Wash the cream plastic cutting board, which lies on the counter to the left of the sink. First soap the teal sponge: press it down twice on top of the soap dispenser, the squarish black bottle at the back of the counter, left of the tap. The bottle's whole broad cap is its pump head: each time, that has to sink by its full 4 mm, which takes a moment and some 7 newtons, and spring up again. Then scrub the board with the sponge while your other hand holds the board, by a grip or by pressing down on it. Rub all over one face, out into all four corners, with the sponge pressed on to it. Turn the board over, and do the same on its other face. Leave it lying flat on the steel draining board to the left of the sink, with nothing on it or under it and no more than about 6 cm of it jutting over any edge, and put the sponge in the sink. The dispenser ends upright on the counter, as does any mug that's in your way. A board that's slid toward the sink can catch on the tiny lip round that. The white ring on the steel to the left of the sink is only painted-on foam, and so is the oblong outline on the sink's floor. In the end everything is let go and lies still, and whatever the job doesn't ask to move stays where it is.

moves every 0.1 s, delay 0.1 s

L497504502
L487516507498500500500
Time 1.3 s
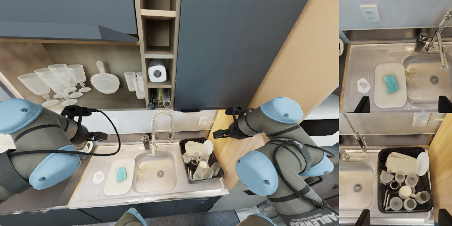C538 R572610343495589546599500511088 L417606332496586551600500507087

L474535513496500500500
L461556518493500500500
L455575519491501500500
L452592518489501501500
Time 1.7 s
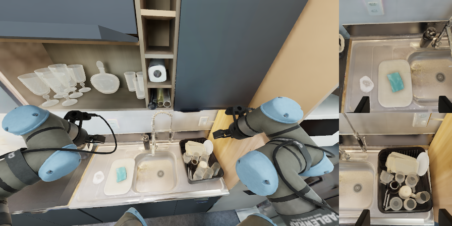C538 R572610343495589546599500511088 L407620337496589546600501507087

L454606512488501501500
L460617504487502500500
L469622494486502499500
L480623484486503499500
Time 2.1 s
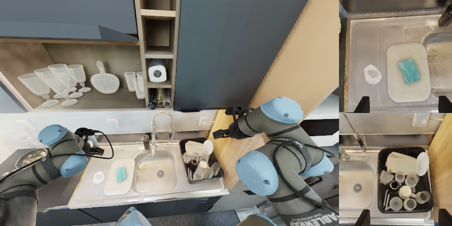C538 R572610343495589546599500511088 L391658340497595531600502504087

L491619474486503500500
L502611466487503499500
L510599460487503499500
L516585458488503499500
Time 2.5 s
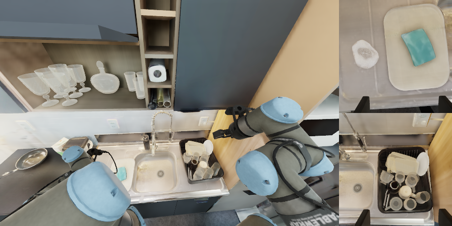C538 R572610343495589546599500511088 L388701331498599515600502500087

L519569459490503499500
L519553463492503499500
L516537471494502499500
L510521482496501500500
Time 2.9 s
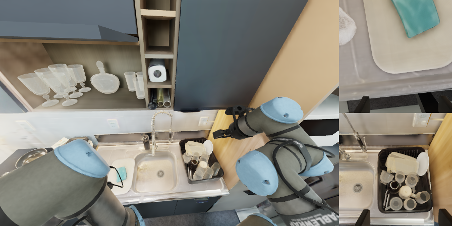C538 R572610343495589546599500511088 L395725317500600503600500496087

L504509492
L501502498
hold
hold
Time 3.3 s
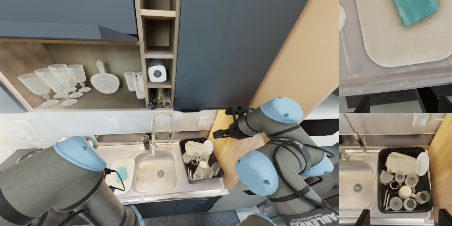C538 R572610343495589546599500511088 L397729314500600500600500496087

hold
L498506500500503500500
L496511501500505500500
L494515502500507500500
L493515503500506500500
L493515503500506500500
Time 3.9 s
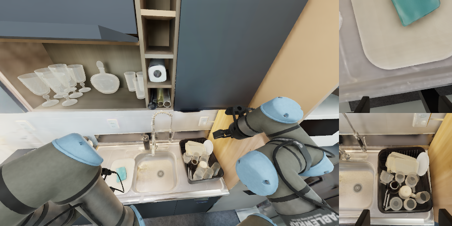C538 R572610343495589546599500511088 L395732314500600500599500490087

L493515503500506500500
L494512502500505500500
L494512502500505500500
L494513502500505500500
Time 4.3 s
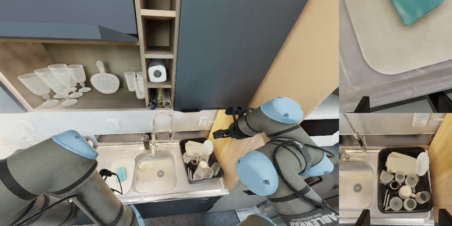C538 R572610343495589546599500511088 L393737315500600500599500483087

L493515503500506500500
L492515503500506500500
L492515503500506500500
L493515502500506500500
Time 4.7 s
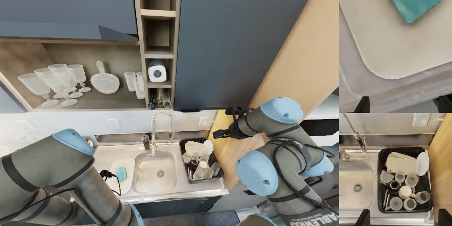C538 R572610343495589546599500511088 L391743316500600500597500476087

L495513502500505500500
L494512502500505500500
L493513503500505500500
L493515503500506500500
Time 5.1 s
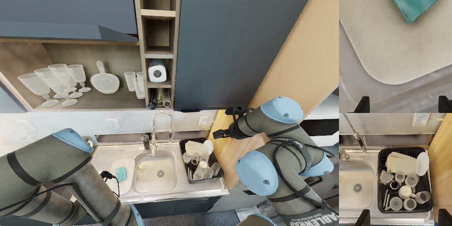C538 R572610343495589546599500511088 L389747316500600500595500469087

L493516503500506500500
L493515502500506500500
L493515502500506500500
L495512502500505500500
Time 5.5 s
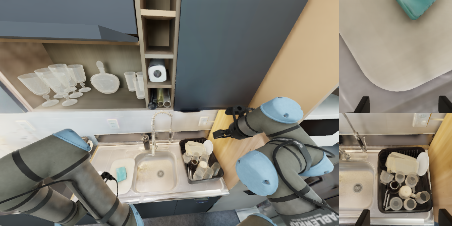C538 R572610343495589546599500511088 L387753317500600500593500462087

L497513504500503500500
L499513505
L500511504
L502507504
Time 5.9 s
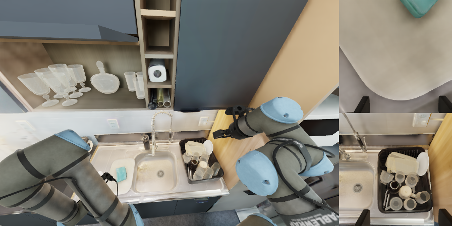C538 R572610343495589546599500511088 L386757319500600500591500459088

L500500500
L500500500
L499495498
L500498499
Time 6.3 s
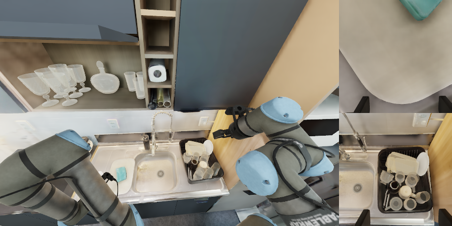C538 R572610343495589546599500511088 L386758319500600500591500459088

hold
hold
L499499501500502500500
L497499503500506500500
L494498505500512500500
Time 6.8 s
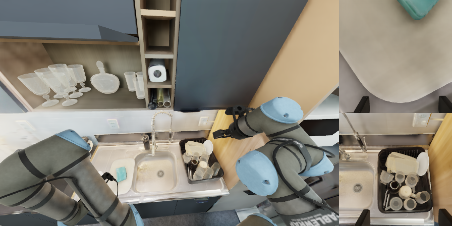C538 R572610343495589546599500511088 L386757319500600499590499457088

L491498508500518500500
L489497509501523500500
L488497511501527500500
L488497511500528500500
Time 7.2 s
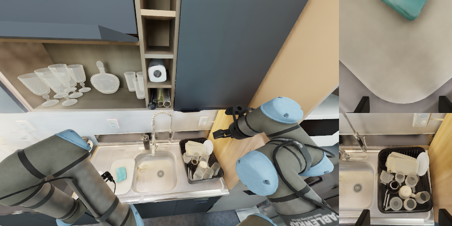C538 R572610343495589546599500511088 L383757321500600500578500438088

L487497512500527500500
L489496511500525500500
L490496509501522500500
L492497507500518501500
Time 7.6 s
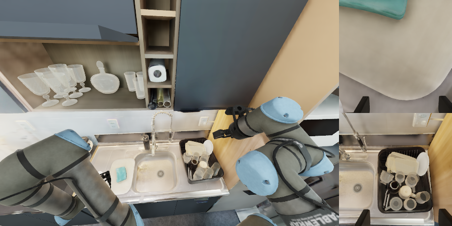C538 R572610343495589546599500511088 L379756325500600500553500415088

L495498505500511500500
L497499503500505500500
hold
hold
